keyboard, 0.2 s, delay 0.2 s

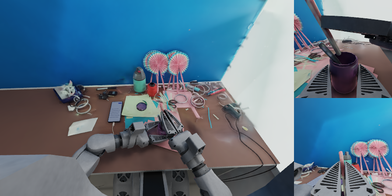R 80 462 326, -45 -15 88, 88 9 46, 11. L 93 579 302, 89 29 36, 38 0 -93, 82. Base. Head 0 47. Camera 627, 0 74 68, 100 0 0

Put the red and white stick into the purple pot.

R> d4 f17 s5 x4 L> x40
